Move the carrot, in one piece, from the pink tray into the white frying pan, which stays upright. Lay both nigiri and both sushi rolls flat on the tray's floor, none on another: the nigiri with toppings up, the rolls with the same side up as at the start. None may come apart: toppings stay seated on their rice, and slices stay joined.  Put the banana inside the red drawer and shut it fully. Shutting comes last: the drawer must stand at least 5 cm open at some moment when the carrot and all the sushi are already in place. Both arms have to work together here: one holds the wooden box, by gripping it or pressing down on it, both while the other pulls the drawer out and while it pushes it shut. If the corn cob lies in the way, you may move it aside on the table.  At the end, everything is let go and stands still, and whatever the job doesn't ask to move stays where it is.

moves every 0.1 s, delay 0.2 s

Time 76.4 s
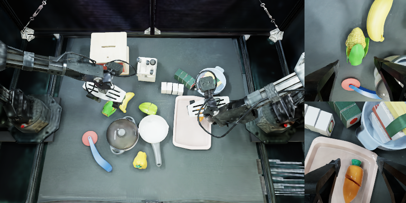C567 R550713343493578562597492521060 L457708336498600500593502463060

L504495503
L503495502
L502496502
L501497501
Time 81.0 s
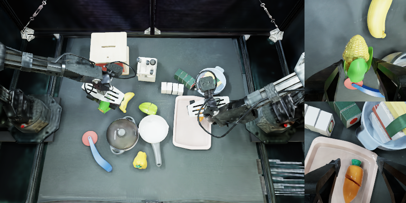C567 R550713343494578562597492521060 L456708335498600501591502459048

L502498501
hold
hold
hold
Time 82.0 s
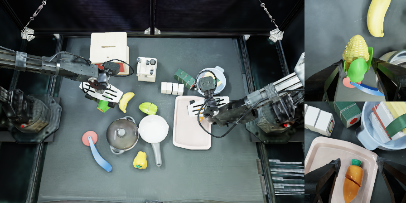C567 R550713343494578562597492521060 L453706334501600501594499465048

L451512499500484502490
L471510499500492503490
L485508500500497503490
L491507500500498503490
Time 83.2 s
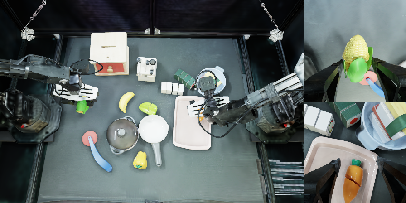C567 R550713343494578562597492521060 L434709334500600501599500490048

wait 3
L500512500
L501525500
L501530500
L501528500
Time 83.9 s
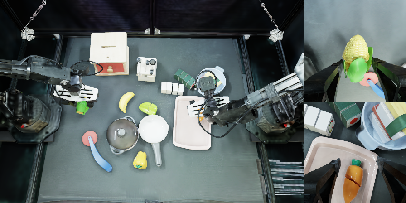C567 R550713343494578562597492521060 L433711334500600500600500490048

L500517500
L499508501
L499503501
hold
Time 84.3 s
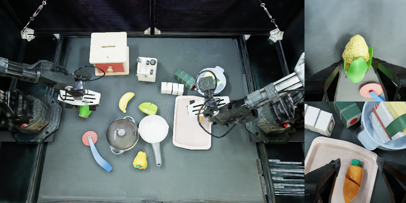C567 R550713343494578562597492521060 L433719334500600500600500490048

L500500500501501500514
L500500500501501500510
L500500500500501500507
hold
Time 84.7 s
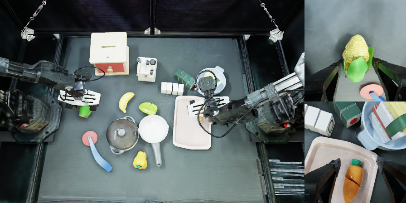C567 R550713343494578562597492521060 L433720334500600501599500490053

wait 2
L500481500
L500462500
L504455500500500499489
L505460500501500498489
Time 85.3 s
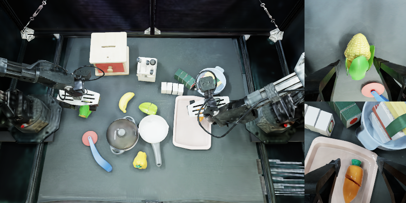C567 R550713343494578562597492521060 L432717334498600500599502490057

L506474501501500498493
L506486501
L506493500
L506494501
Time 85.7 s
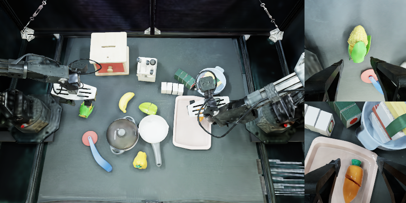C567 R550713343494578562597492521060 L432707334497600501599503490047

L507494500
L507494500
L505496500
L502498500
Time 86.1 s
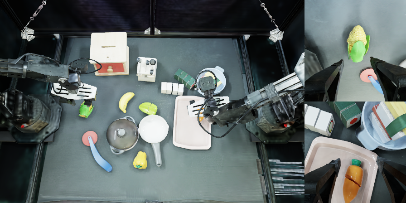C567 R550713343494578562597492521060 L432706334498600501599502490047

hold
hold
hold
hold
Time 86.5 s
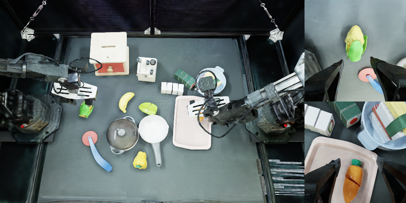C567 R550713343494578562597492521060 L433705334499600501599501490047

R501500500499501500500
R503498499495505499500
R506495497489510499500
R506490495484514500500
R502485491479516502500
R497482487476515504500
R493479485475514506500
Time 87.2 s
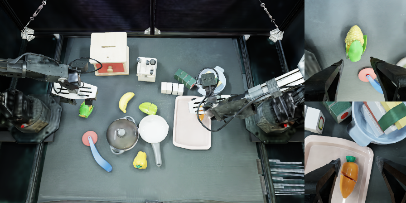C567 R553712341503586551599490511060 L433705334499600501599501490047

R489477484477511507500
R488478486481508508500
R489482490487506507500
R491488495494503505500
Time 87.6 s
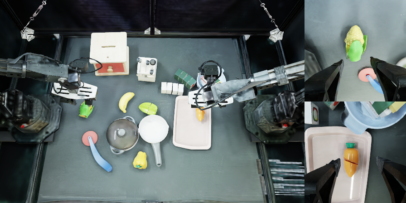C567 R553707336506597525600494498060 L433705334499600501599501490047

R493492498498501503500
R493494499
R493494499
R494495499
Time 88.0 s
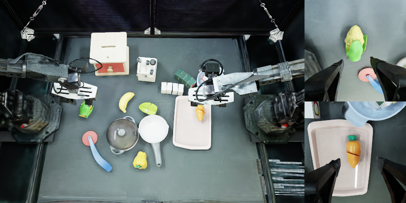C567 R552704334504598517600497494060 L433705334499600501599501490047

R494495500
R495496499
R497497500
hold
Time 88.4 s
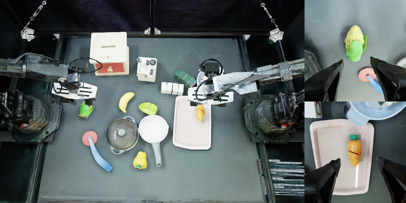C567 R551704334503598517600498494060 L433705334499600501599501490047

hold
hold
hold
R500506500500500500487
R500512500499501500487
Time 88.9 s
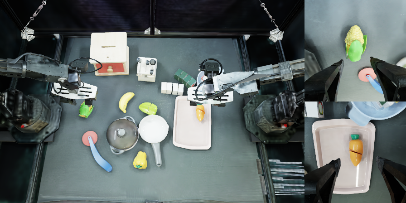C567 R550703334503598517600498494060 L433705334499600501599501490047

R501517500500501500493
R506522501
R507522501500502497500
R507522501500502497500
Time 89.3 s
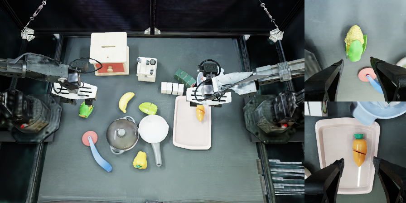C567 R549705334500599517600501494048 L433705334499600501599501490047

R508523501500502497500
R508523502500502497500
R508524502500503497500
R507521502500503498500
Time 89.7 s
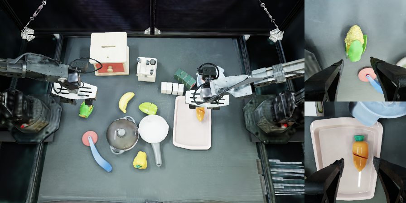C567 R549711334500599516600501493048 L433705334499600501599501490047

R508522501500502497500
R508522501501501497500
R508522502501501497500
R508516501
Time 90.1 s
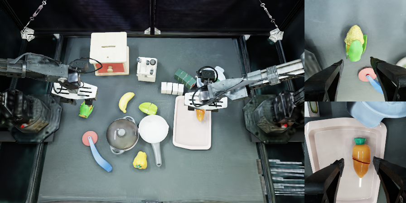C567 R549716334500599516600501492048 L433705334499600501599501490047

R508511500
R509508500
R509507500
R510507500500501497500
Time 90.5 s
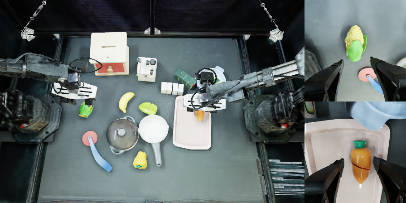C567 R549719334500599517600501491048 L433705334499600501599501490047

R508506500
R507505500
R504503500500500499492
R502502500500500499492
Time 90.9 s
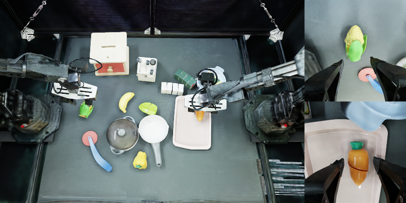C567 R550720334502599517600500491048 L433705334499600501599501490047

R501501500500500500495
hold
hold
hold
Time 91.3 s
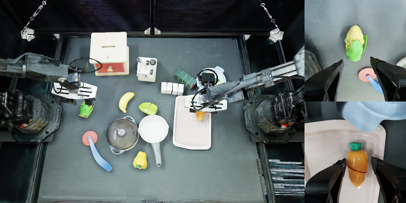C567 R551721334503599517600499491040 L433705334499600501599501490047

R500499500500500500483
R500499500500500500483
R500499501500500500490
R499499500500500500491
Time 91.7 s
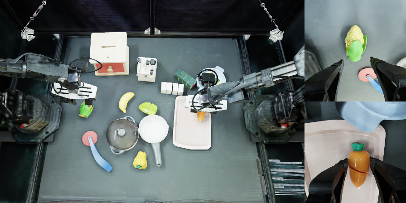C567 R551721334503599517600499491034 L433705334499600501599501490047

R499499500500500500491
R499499500500500500491
R499493500
R498487500
R497482500
R495480500
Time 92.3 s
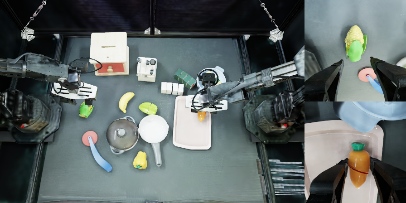C567 R552721334504598517599497490033 L433705334499600501599501490047

R495483500
R495483500
R495481500
R494479500
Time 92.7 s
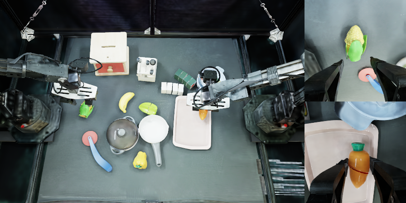C567 R552716334505598517599497490033 L433705334499600501599501490047

R494478500
R494482500
R495489500
R495494500
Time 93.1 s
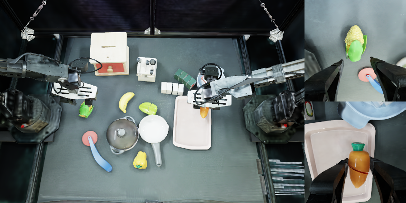C567 R552710334505598517599497490033 L433705334499600501599501490047

R495495500
R495496500
R495496500
R494495500
R496496500
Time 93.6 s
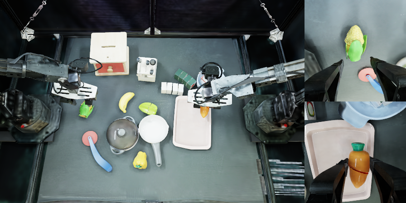C567 R552709334505598517599497490033 L433705334499600501599501490047

R498498500
hold
hold
hold
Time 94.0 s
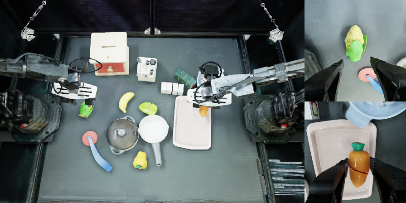C567 R551708334503599517600498491033 L433705334499600501599501490047

R498499500500499501490
R496499499500496500490
R491498498499492500490
R487498496499489499490
R482498494498486499490
R478497493498482499490
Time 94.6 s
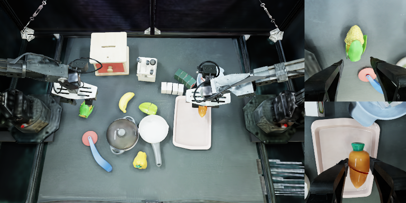C567 R549707334501599516600499497032 L433705334499600501599501490047

R475498491498479498490
R471498489499476498490
R468497486498473499490
R467497485498471499490
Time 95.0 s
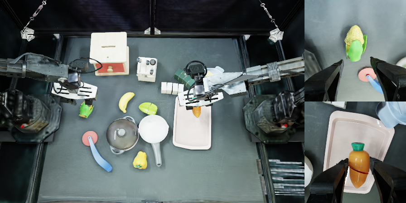C567 R541705332499599514598498520032 L433705334499600501599501490047

R466496484498471499490
R464496483499470499490
R464496482499469500490
R464497481499468500490
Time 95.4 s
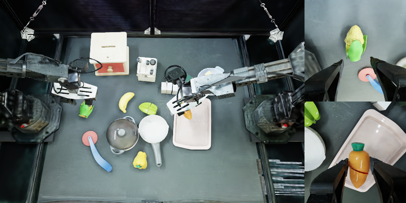C567 R530703328495599511585498553032 L433705334499600501599501490047

R464497481499469501490
R466498480500470501490
R468498481500471502490
R469497481500472502490
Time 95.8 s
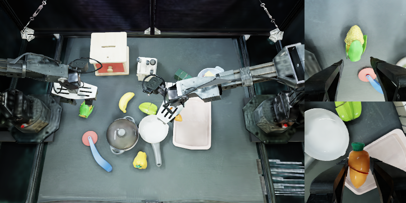C567 R517702324491599507558499581032 L433705334499600501599501490047

R471498481500473502490
R473498481500475502490
R477498483500478502490
R480498483500481502490
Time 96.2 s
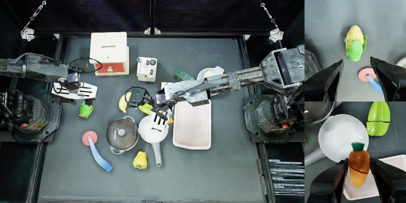C567 R507701319488599504526500596032 L433705334499600501599501490047

R483498486500485502490
R487499488499489502490
R492500490499493501490
R496499492499496501490
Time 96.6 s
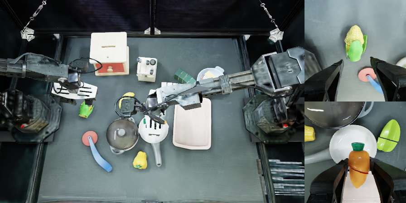C567 R501701316486599501505499600032 L433705334499600501599501490047

R497498493
R498499494
R498499494
R499499494
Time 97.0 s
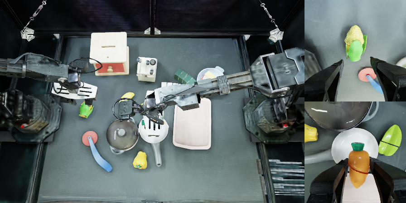C567 R500701315485599500501500600032 L433705334499600501599501490047

R499499494
R499500497
R499499498
hold
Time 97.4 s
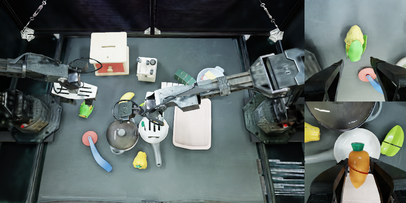C567 R500701313485599500500500600032 L433705334499600501599501490047

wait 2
R501500500500493500490
R501500498500485500490
R501500499500481500490
R502501500500481500490
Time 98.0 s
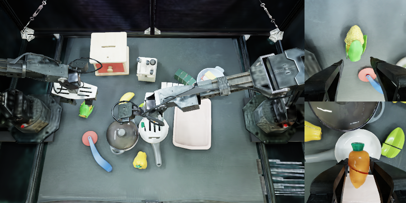C567 R499701313484599499494500600032 L433705334499600501599501490047

R502501501500481500490
R503502502500481499490
R503501502500481499490
R503503503500481499490
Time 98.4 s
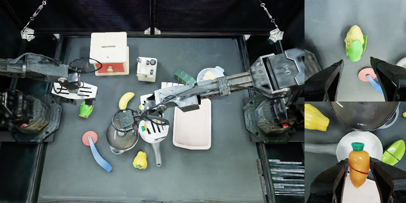C567 R499701311485599495467500594032 L433705334499600501599501490047

R502503504499482499490
R503502503499482499490
R502502504499482499490
R502502504500481499490
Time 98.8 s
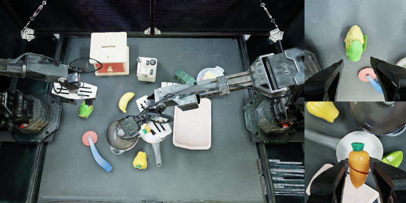C567 R500701310487599491444500583032 L433705334499600501599501490047

R501507503500489499490
R501513504499497499490
R501517504
R502520505
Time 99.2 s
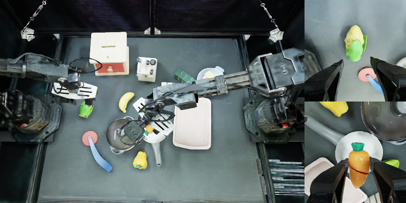C567 R500702310489599488428500570032 L433705334499600501599501490047

R504522505
R505521505
R506522505
R506522505
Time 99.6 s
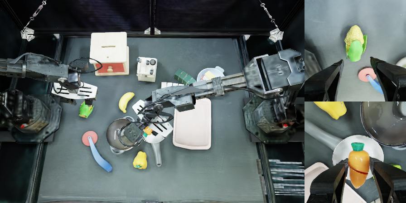C567 R499707310488598487428500569032 L433705334499600501599501490047

R506523505
R506521505
R506522505
R506522505
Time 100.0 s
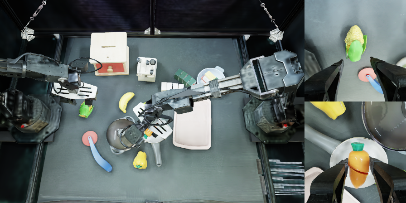C567 R499713310488598487428500569032 L433705334499600501599501490047

R505522505
R506516505
R507511505
R506506505
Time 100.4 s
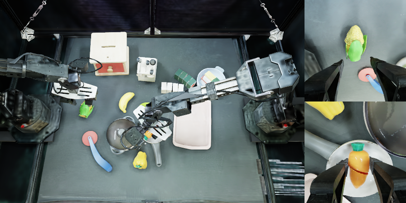C567 R499718310488598487428500569032 L433705334499600501599501490047

R507506505
R507506506
R506505505500501498514
R504504505500501499510
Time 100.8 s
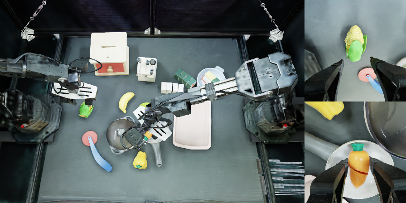C567 R499719310488599487428500569032 L433705334499600501599501490047

R503503503500501499506
R502501502
hold
hold
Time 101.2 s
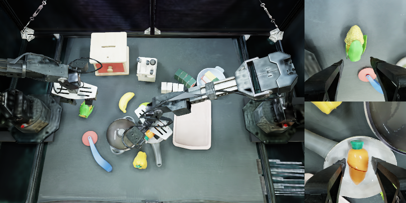C567 R500720311489599487429501570042 L433705334499600501599501490047

R500494500
R500488500
R499482500
R497476499
R493471500500501503500
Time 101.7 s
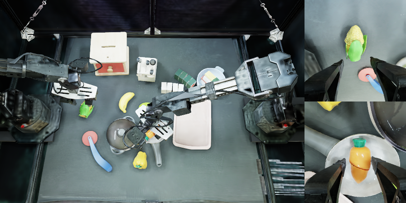C567 R502721311492599487429503570042 L433705334499600501599501490047

R492470500500500504515
R493470500500500504515
R493470500500501504509
R493472500500501504500
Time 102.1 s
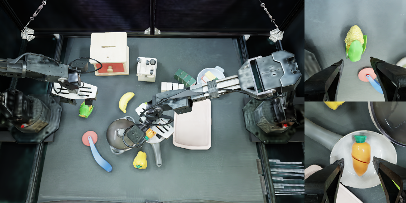C567 R502716311493599487428504570048 L433705334499600501599501490047

R493478500501500503500
R493483501500500503500
R493486500500500504500
R493488500500500504500
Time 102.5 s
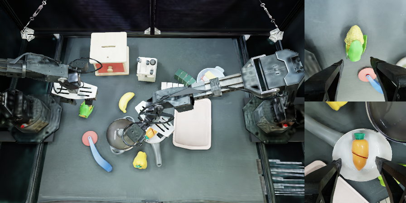C567 R502711311493599488428504570056 L433705334499600501599501490047

R494488499500501504500
R494487499500501503500
R495490499
R497493499
